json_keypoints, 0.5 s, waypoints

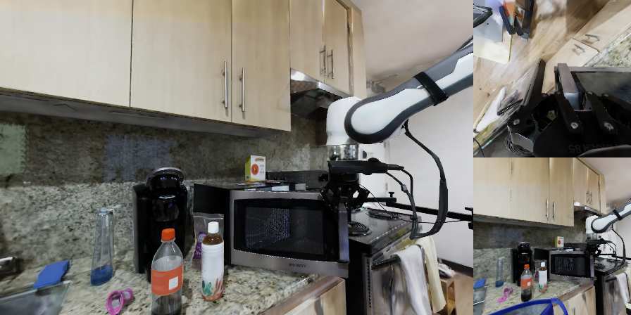R 346 -208 223, 3 -11 -99, 96 27 0, 28. Camera 367 429 373, 47 -88 5, -88 -47 0
{"arm": {"points": [343.2, -194.9, 341.9, 323.2, -214.5, 222.7, 369.5, -201.4, 222.5]}}

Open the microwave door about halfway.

{"arm": {"points": [343.1, -192.3, 344.9, 299.6, -219.2, 226.0, 393.1, -193.1, 225.5]}}
